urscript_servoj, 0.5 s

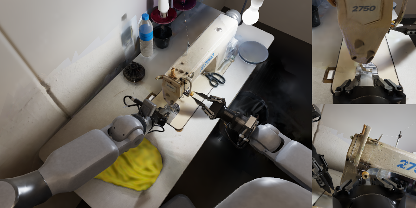R joints -121 40 66 120 36 19 -8, 427 -365 132, 95 31 0, 29 -89 35, 19. L joints -32 -78 77 -94 -99 24 -11, 466 -267 43, 24 -70 -67, -95 -32 -1, 26. Camera 131 13 852, 41 -28 -87, -56 -83 0
servoj([-2.1205, 0.7056, 1.1568, 2.0878, 0.6293, 0.3398, -0.1454]) # right
rq_move(201) # right
servoj([-0.5629, -1.3686, 1.3485, -1.6381, -1.7206, 0.4139, -0.1889]) # left
rq_move(180) # left

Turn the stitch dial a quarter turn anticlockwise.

servoj([-2.1535, 0.7349, 1.1882, 2.0895, 0.6338, 0.3601, -0.1785]) # right
rq_move(151) # right
rq_move(179) # left
